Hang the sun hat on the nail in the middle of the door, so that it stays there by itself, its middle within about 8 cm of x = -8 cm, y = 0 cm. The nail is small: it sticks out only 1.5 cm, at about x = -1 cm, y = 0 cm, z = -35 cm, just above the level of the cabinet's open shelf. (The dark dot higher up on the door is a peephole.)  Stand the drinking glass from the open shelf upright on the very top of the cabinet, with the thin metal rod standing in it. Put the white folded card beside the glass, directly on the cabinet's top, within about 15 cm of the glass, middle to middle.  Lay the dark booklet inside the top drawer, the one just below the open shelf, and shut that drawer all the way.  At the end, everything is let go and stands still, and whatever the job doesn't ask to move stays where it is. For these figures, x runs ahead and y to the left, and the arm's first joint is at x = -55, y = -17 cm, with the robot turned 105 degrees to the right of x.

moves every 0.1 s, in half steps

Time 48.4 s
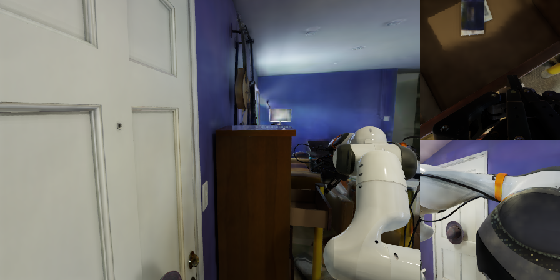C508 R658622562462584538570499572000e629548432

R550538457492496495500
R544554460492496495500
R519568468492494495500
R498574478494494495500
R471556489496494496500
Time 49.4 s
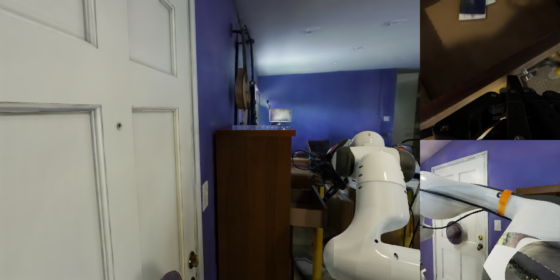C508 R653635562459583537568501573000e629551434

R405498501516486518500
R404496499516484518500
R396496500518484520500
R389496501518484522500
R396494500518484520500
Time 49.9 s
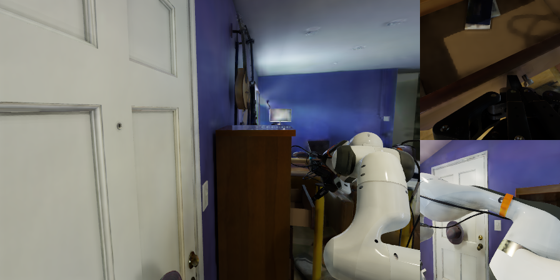C508 R640635565448575541563501578000e628550434

R396494500518484520500
R403496501516484518500
R412496500516486518500
R434498498513490513500
R442498496509492509500
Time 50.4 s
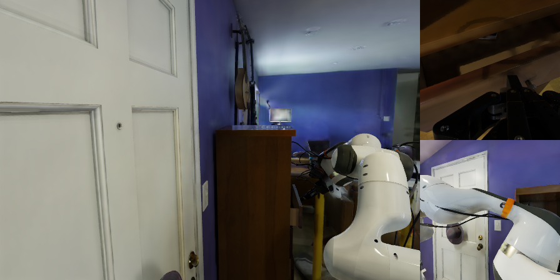C508 R624634568437565543557501582000e628551434

R450498495507494507500
R452498495506494505500
R458498494506494505500
R460500494506494503500
R462500494504496502500
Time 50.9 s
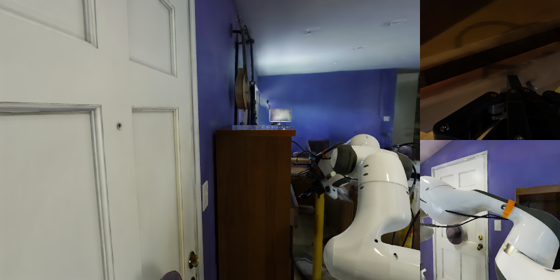C508 R619634569435562543556501583000e628551435

R462500494
R460500494
R460500494
R462500494
R469500493
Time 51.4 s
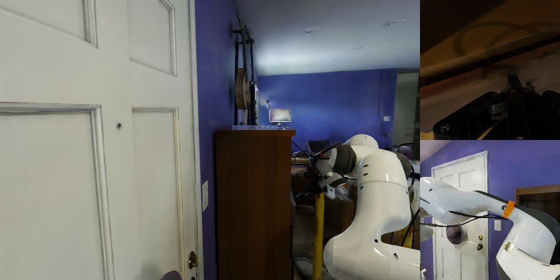C508 R616634570434562543556501583000e627551435

R475500492
R479500490
R481500490
R483500488
R489500489
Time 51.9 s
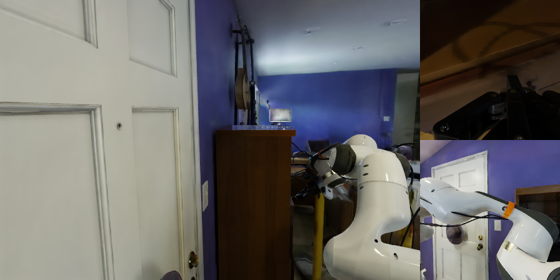C508 R614635570434561543556501583000e626551435

R495498487
R497494490
R497494492
R498494496
R498496498
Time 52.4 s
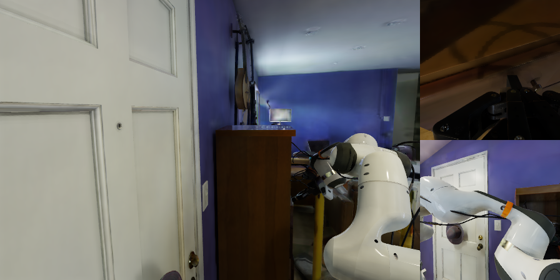C508 R614635568434562543555500583000e626549434

hold
hold
hold
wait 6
R516474498502498502540
R533452493502496502540
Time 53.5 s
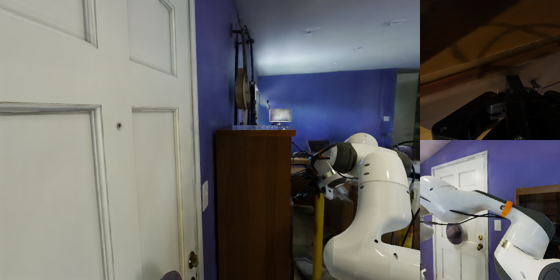C508 R614633568434561543555500584008e627549434

R525416494505488513540
R512392499508480521540
R485406507510476525540
R463432512512474525540
R460468518510478521540
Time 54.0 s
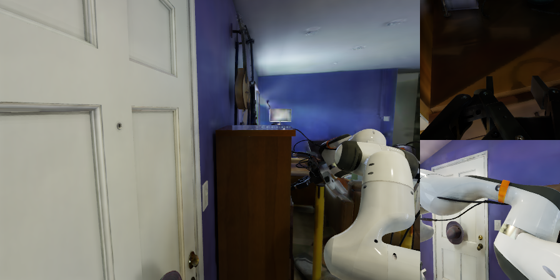C508 R610615566422550536543503590049e629548431

R449490525508480521539
R443500527508480523530
R447502527508480521521
R445502527510480521512
R451502529508482519500
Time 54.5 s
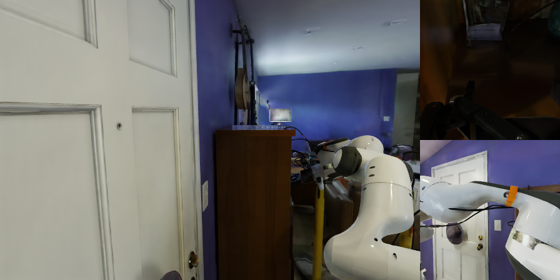C508 R595610566410536526529503596088e630554436

R455504528508484517500
R467508527507488513500
R477510526505492511500
R486512525503494508500
R492514523503494506500
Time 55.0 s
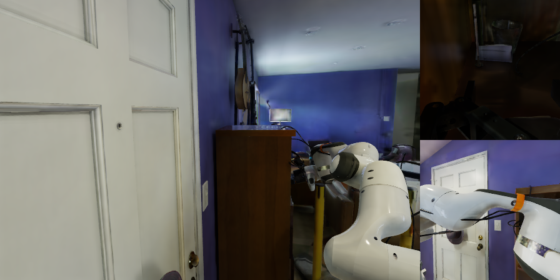C508 R583607567405525517518501598088e629562441

R498516522502496504500
R500518520502496504500
R500520520
R500520520502498504500
R500520520
